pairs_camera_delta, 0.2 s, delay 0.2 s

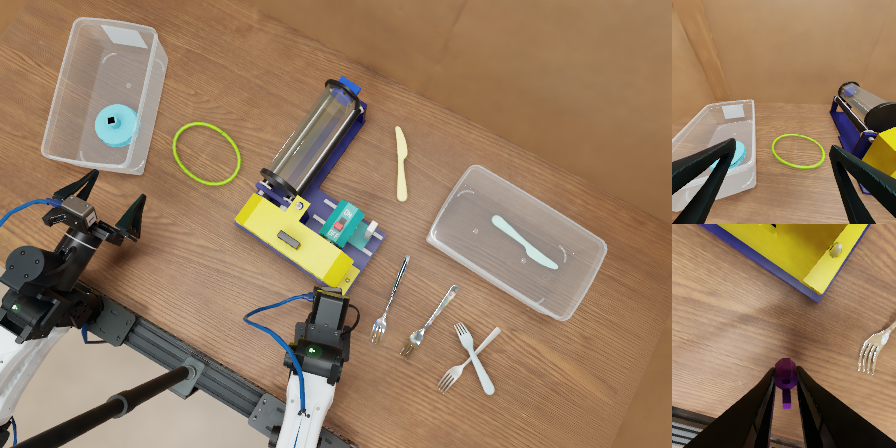R -24 220 892, 2 8 100, 100 6 -2, 22. L -391 -64 793, 45 -86 23, 89 46 -2, 93. Camera 959, 0 -16 -99

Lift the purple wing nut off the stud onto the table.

R: position x=-1 y=+28 z=-1 rotation rx=-4.7 ry=-1.0 rz=+3.0 grip=-5
